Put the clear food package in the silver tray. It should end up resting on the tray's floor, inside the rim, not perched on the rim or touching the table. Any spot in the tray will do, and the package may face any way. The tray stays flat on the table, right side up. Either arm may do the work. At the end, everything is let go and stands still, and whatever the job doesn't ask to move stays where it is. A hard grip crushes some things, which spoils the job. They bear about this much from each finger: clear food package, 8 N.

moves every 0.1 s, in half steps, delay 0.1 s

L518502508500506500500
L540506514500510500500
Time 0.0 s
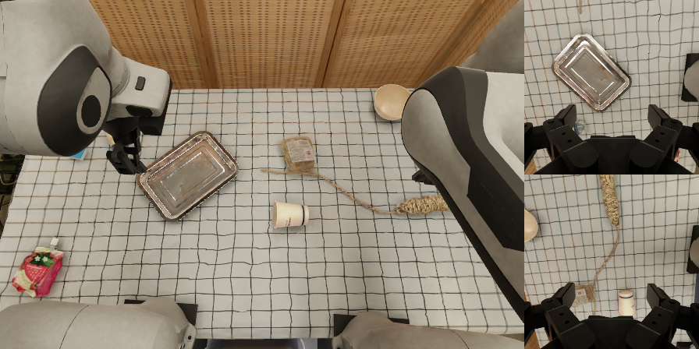C568 R570632312501600503491503400085e561551191 L447636317501600500491500400085e437551200

L582516532500526500500
L623526547500540500500
L658540562496556498500
L678552572494566500500
L682566578492574499500
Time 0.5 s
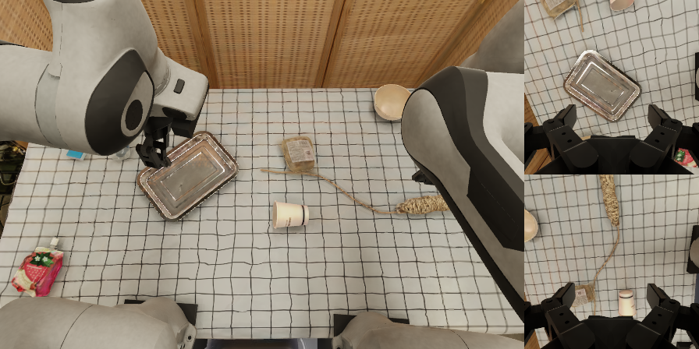C568 R570632312501600503491503400085e561551191 L463637322500600503472503404085e436548206

L682576583490578498500
L678586581490582498500
L675592580490584498500
L669602577492584499500
L664610575494584500500
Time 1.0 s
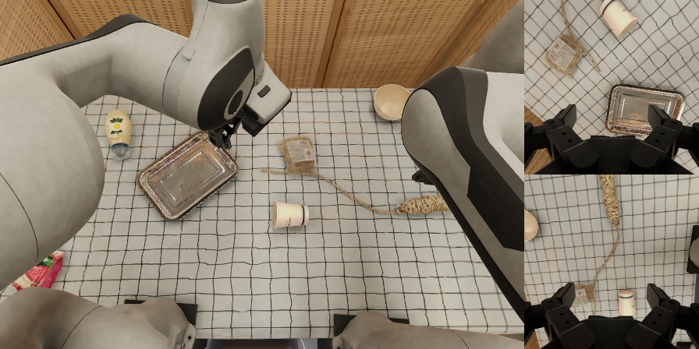C568 R570632312501600503491503400085e561551191 L494649334500600502429501429085e443543233

L653624570495580502500
L643634568497576503500
L622650562498568504500
L607660556499560502500
L577652545499542502500
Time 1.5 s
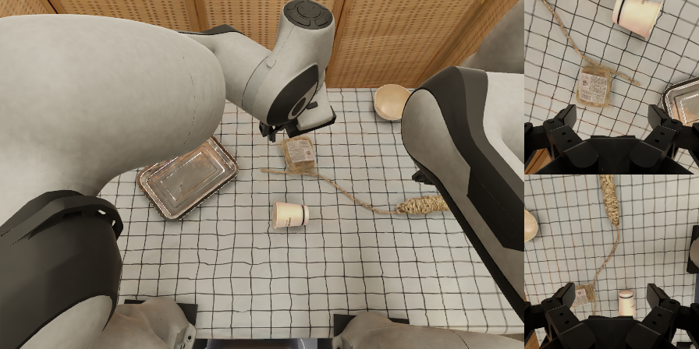C568 R570632312501600503491503400085e561551191 L520670343501600500405501469085e456548260

L555640534499526502500
L533608525499514502500
L520578519501508503500
L511544515
L507520514
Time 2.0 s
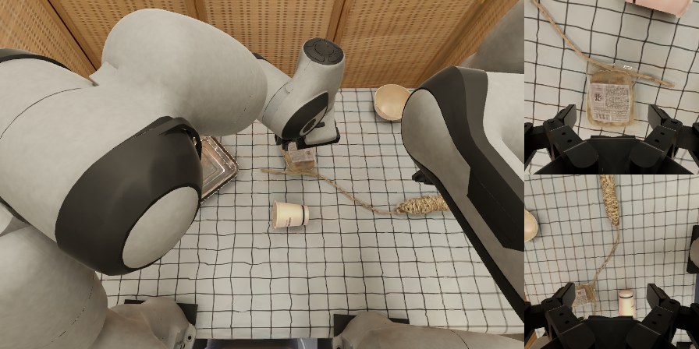C568 R570632312501600503491503400085e561551191 L528691347501600498402500482085e464558277

L504508512
L504506512
L502508510
L501510509
L501510507
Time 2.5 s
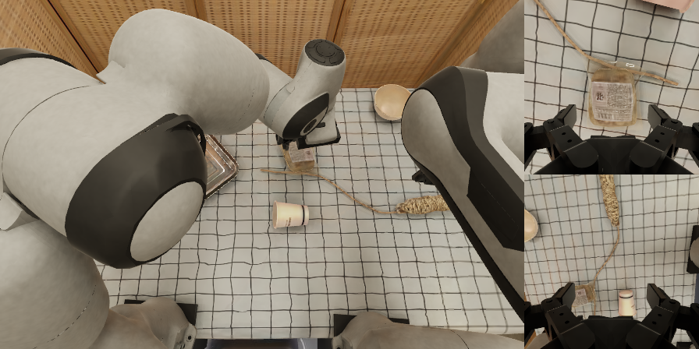C568 R570632312501600503491503400085e561551191 L528692348500600499401500483085e465559278

L502510505
L503508503
L503506503
L501504503
hold
